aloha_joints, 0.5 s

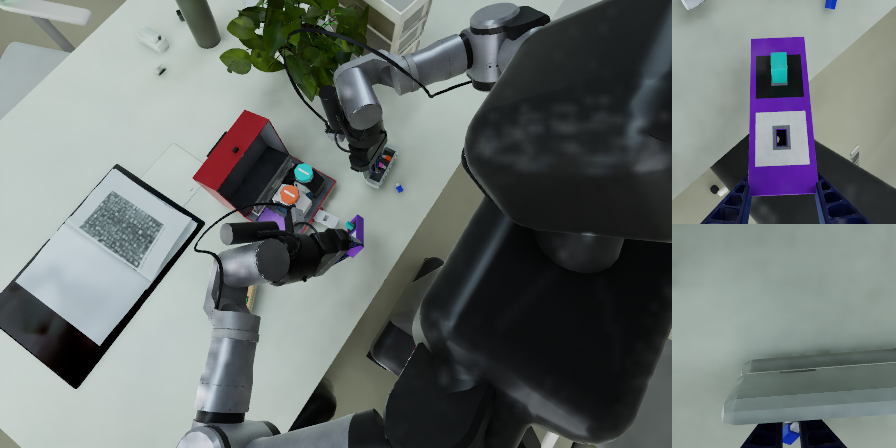R joints -51 -46 56 -91 -69 89 -42, 296 -196 47, -17 -2 -99, 5 -100 1, 12. L joints -50 56 -57 -108 103 66 63, 217 38 150, -34 -58 -74, -23 -71 66, 40. Camera 154 190 918, 15 -22 -96, -83 -56 0
[-0.864, 0.978, -0.991, -1.886, 1.796, 1.160, 1.091, 0.39, -0.892, -0.800, 0.979, -1.587, -1.199, 1.560, -0.734, 0.12]

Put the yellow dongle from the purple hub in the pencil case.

[-0.864, 0.978, -0.991, -1.886, 1.796, 1.160, 1.091, 0.00, -0.877, -0.799, 0.999, -1.598, -1.177, 1.540, -0.766, 0.00]
